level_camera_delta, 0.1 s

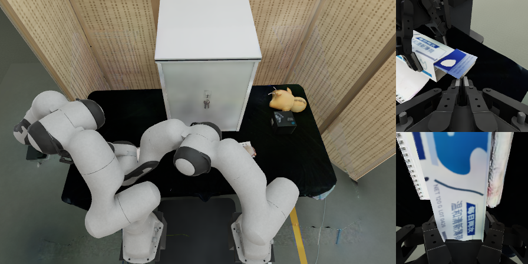R -491 1122 470, -41 90 17, 12 23 -96, 58. L -584 1104 479, 48 72 -50, -72 0 -69, 4. Camera 1182, 1 86 52, 100 -1 0

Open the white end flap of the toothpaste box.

R502504499499500499500 L506481489491487494514
